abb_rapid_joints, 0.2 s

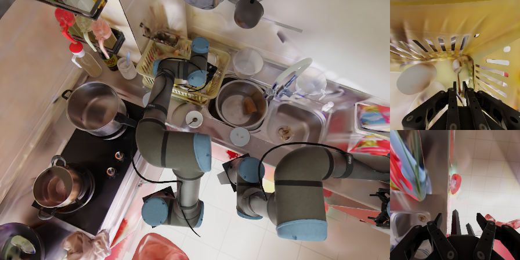R joints -205 -93 -100 -80 90 15, -331 -618 224, 0 4 -100, -76 65 3, 88. L joints -117 -121 -82 -71 93 110, 531 -181 101, -6 8 -100, -66 74 10, 19. Camera 27 32 1171, 24 -10 -97, -38 -92 0
T_ROB_R: MoveAbsJ [-205.1,-93.0,-99.9,-80.1,90.0,15.3], vmax, fine, tool0;
T_ROB_R: g_MoveTo 87.6;
T_ROB_L: MoveAbsJ [-117.5,-121.2,-81.9,-70.8,93.2,110.5], vmax, fine, tool0;
T_ROB_L: g_MoveTo 19.3;

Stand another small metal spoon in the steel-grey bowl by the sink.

T_ROB_L: MoveAbsJ [-117.3,-121.5,-82.5,-69.8,93.0,111.4], vmax, fine, tool0;
T_ROB_L: g_MoveTo 19.5;
